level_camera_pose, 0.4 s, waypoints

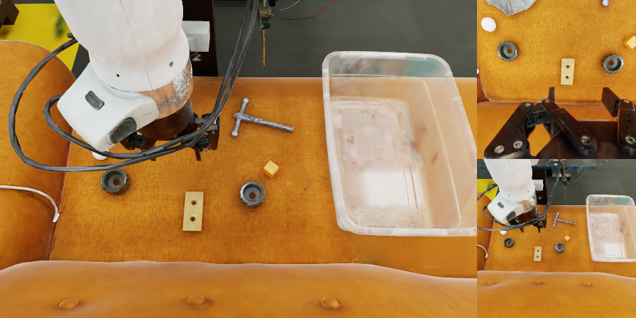R -98 426 218, -4 100 3, 100 4 1, 66. Camera 657, 0 90 44, 100 0 0
R475607305496600503600504501066

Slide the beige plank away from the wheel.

R475627298499600504600501500066
